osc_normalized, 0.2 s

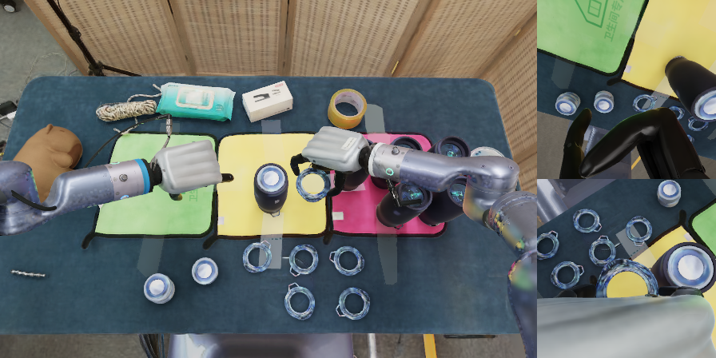R 473 -106 207, -40 24 -88, 55 83 -2, 68, tips -10 88 128, -20 143 143, -27 81 91, -40 84 74, -56 80 64. L 453 118 220, -19 -8 -98, 39 -92 -1, 87, tips 21 76 136, 32 149 144, 34 79 85, 49 83 74, 61 81 59. Camera 229 -18 865, 35 1 -94, 3 -100 0

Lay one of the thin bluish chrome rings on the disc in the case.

[0.030, 0.129, -0.011, 0.000, 0.000, 0.000, -0.08, 0.000, 0.000, 0.000, 0.000, 0.000, 0.000, 0.000, 0.000, 0.000, 0.000, 0.000, 0.000, 0.000, 0.000, 0.000, 0.000, 0.000, 0.000, 0.000, 0.000, 0.000, -0.85, 0.000, 0.000, 0.000, 0.000, 0.000, 0.000, 0.000, 0.000, 0.000, 0.000, 0.000, 0.000, 0.000, 0.000, 0.000]
